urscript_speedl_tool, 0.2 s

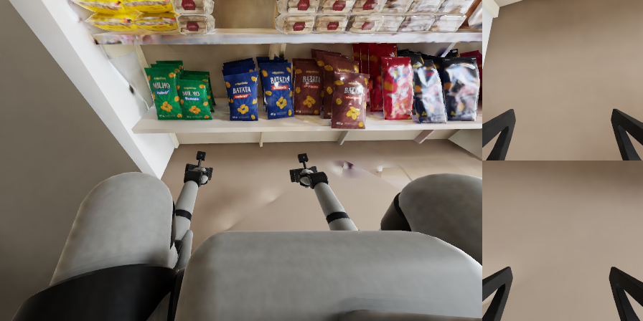R 334 634 518, 11 69 72, 98 -19 4, 89. L -232 622 527, -15 66 73, 97 24 -2, 89. Base. Camera 58, 0 72 70, 100 0 0

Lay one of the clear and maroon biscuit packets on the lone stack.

speedl(in_tool([0.048, 0.013, -0.048, 0.00, 0.00, 0.00]), a=5) # right
rq_move(3) # right
speedl(in_tool([0.049, -0.017, -0.046, 0.00, 0.00, 0.00]), a=5) # left
rq_move(2) # left
set_base([0.000, 0.000, 0.00])
